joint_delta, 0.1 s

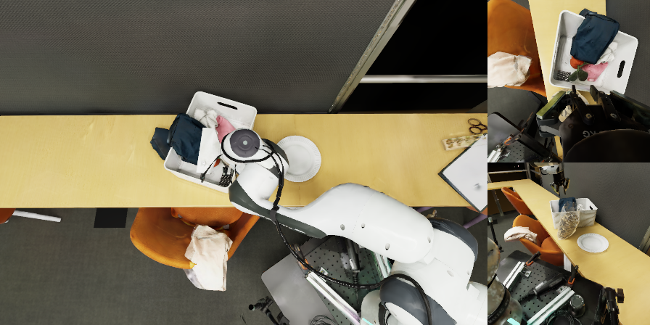R joints 4 33 15 -88 -15 135 152, 742 210 292, 29 4 -96, 77 -61 20, 40. Camera 455 310 1182, 26 -15 -95, -51 -86 -1

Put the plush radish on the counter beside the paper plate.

R528537471552498483563500
